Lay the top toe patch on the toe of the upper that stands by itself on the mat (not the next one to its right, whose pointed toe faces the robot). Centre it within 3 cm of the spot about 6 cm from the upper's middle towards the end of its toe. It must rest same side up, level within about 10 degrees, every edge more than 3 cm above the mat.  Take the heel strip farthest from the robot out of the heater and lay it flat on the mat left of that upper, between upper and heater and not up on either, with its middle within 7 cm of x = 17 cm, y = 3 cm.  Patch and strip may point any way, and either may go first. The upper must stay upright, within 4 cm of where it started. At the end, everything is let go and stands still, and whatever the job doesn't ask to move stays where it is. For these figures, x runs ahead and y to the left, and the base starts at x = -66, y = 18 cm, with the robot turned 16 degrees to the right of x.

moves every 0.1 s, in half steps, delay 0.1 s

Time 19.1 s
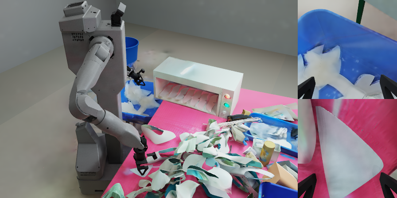C534 R489825529502600490523490403089e413694517 L489818787571570514519500402090e357752733 E500533

R502502500e528478494
R504500498
R514496496
R506500500
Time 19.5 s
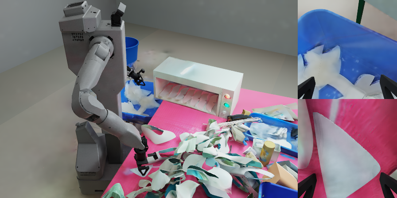C534 R490825529503599490524489403089e417692516 L489818787571570514519500402090e357752733 E500533

R500504502e508498500
R498506502e508496500
R500500500
hold
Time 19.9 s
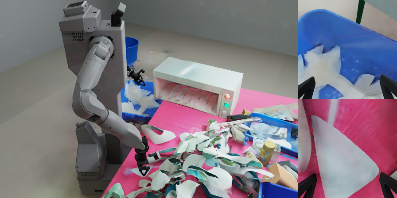C534 R490826529502599489524489404089e417692516 L489818787571570513519500402090e357752733 E500533

R498498500
hold
hold
hold
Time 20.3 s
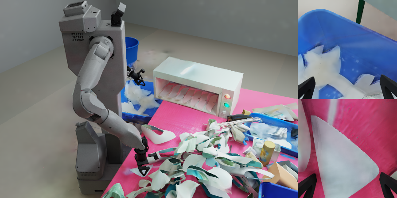C534 R490826529503599490523490403089e418691516 L489818787571570513519500402090e357752733 E500533

hold
R500498496500498502500
R500498492502500502500
R500498490504500502500
R500498488
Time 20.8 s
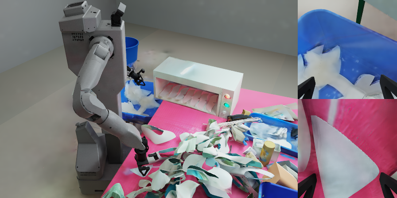C534 R490826529502600491524490403089e418691516 L489818787571570513519500402090e357752733 E500533

R502498486502500502500
R502498488504500502500
R502498488
R502500492504500502500
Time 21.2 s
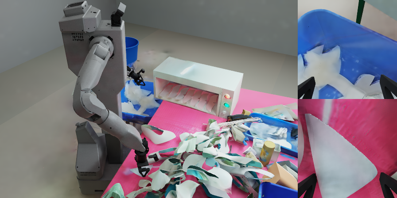C534 R490826527501600494524494403089e418691516 L489818787571570513519500402090e357752733 E500533

R502500494506500502500
R504500492e510494500
R502500496506500502500e510494500
R502500498506500502500
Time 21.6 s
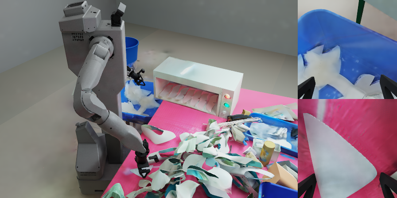C534 R490827526500600497524497403089e419691516 L489818787571570513519500402090e357752733 E500533

R504500498
hold
hold
hold
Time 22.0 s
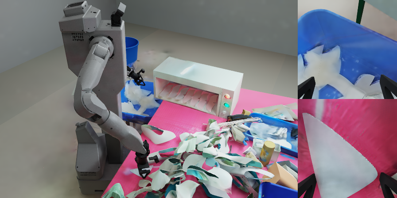C534 R490827526499600499524499403089e419691516 L489818787571570514519500402090e357752733 E500533

hold
R500498502506500500500
R500496502512500502500
R500496500510500502500
R502494498
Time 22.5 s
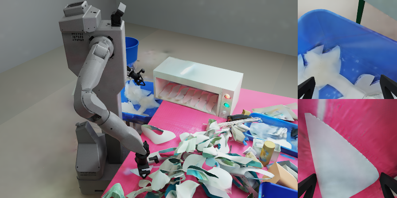C534 R490827526499600503524504403089e419691516 L489818787571570513519500402090e357752733 E500533

R500496500
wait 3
R500498500500500500495
R500498500500500500495
R500496500500500500495
